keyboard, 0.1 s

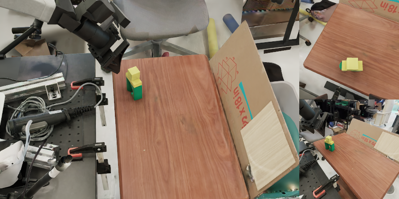R -116 852 918, 55 79 27, 48 -2 -88, 74. Camera 1009, 0 74 67, 100 0 0

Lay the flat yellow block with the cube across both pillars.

> x1
